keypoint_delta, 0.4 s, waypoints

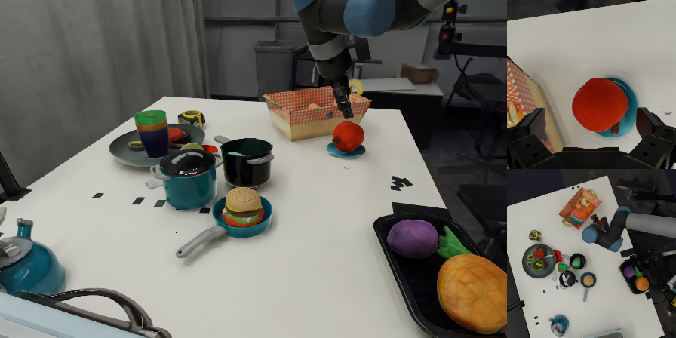R 229 263 796, 42 86 27, -12 35 -93, 85. Camera 403, -1 49 87, 100 1 0

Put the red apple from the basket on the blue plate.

done
